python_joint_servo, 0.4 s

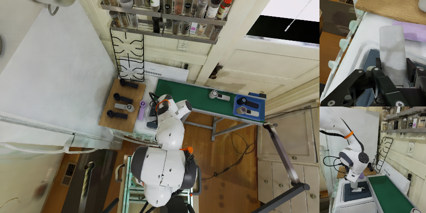R joints -10 1 0 -150 48 124 33, 371 70 101, -11 65 -75, 99 16 0, 39. Camera 132 -7 1152, 31 3 -95, 6 -100 -1
arm.servo_j([-0.174, 0.023, 0.006, -2.617, 0.840, 2.158, 0.577])
arm.gripper.move(0.039)

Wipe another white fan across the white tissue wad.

arm.servo_j([-0.178, 0.044, 0.002, -2.635, 0.850, 2.182, 0.542])
arm.gripper.move(0.000)
